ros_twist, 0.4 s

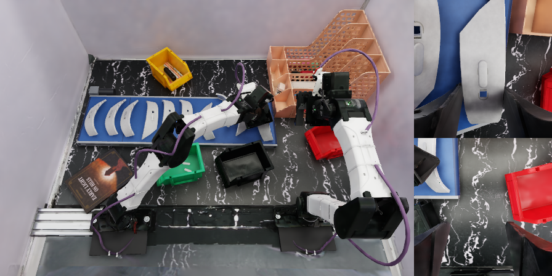R 266 -309 216, 59 -3 -81, -2 -100 2, 65. L 355 -197 69, 51 -40 -77, 6 -87 49, 45. Camera -203 36 946, 49 -2 -87, -2 -100 1

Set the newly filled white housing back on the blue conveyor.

right_twist: {linear: {x: 0.000, y: -0.001, z: -0.001}, angular: {x: -0.01, y: 0.00, z: 0.00}}
right_gripper: {position: 0.066}
left_twist: {linear: {x: 0.000, y: -0.001, z: 0.001}, angular: {x: 0.01, y: -0.02, z: 0.03}}
left_gripper: {position: 0.058}
